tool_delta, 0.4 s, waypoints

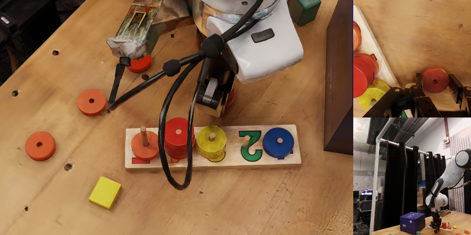R 57 569 324, 1 100 0, 39 0 92, 36. Camera 581, 0 89 45, 100 0 0

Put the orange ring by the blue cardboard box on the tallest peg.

R504497451500501500464
